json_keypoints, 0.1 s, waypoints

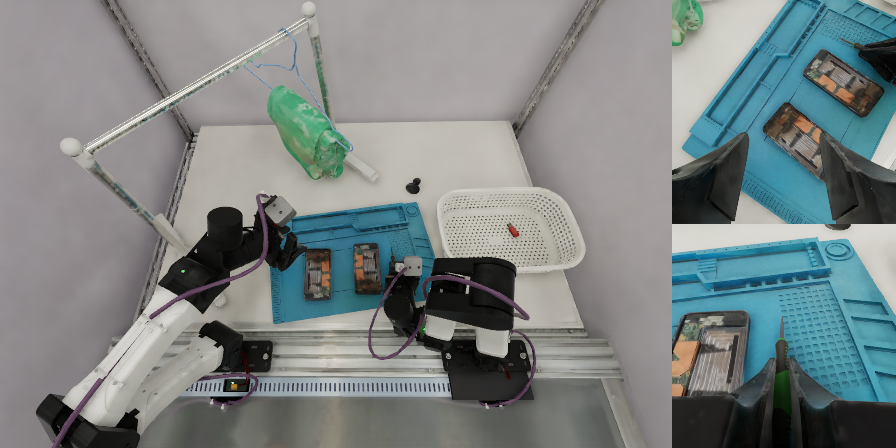R 226 -108 33, 99 1 -13, 1 -100 -5, 11. L 221 136 203, 59 -69 -42, -76 -65 -1, 59. Camera -111 27 851, 49 2 -87, 0 -100 -2
{"right": {"points": [106.7, -109.5, 48.2, 225.5, -92.3, 33.3, 225.8, -123.3, 31.7]}, "left": {"points": [149.9, 218.1, 252.9, 191.0, 109.8, 202.2, 251.1, 161.4, 202.8]}}

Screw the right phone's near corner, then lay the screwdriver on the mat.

{"right": {"points": [105.1, -113.7, 36.6, 223.4, -97.6, 18.5, 223.9, -126.1, 18.5]}, "left": {"points": [149.8, 216.7, 253.1, 191.8, 109.1, 201.7, 251.8, 161.7, 202.6]}}
